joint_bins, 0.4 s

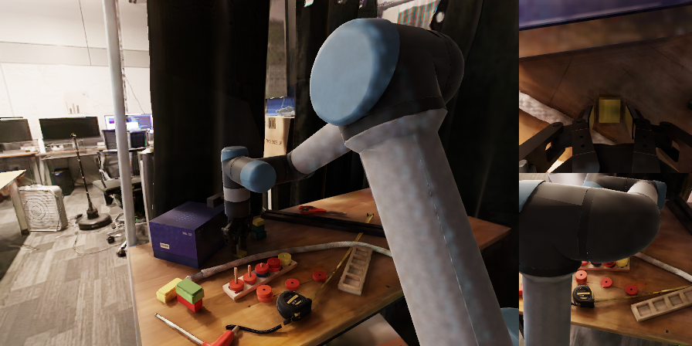R joints -186 -65 96 -121 -90 -28, 628 72 33, 0 0 -100, 39 -92 0, 38. Camera -8 447 444, 79 -57 -24, -59 -81 -3

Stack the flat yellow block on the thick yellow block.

128 130 129 125 128 128 115
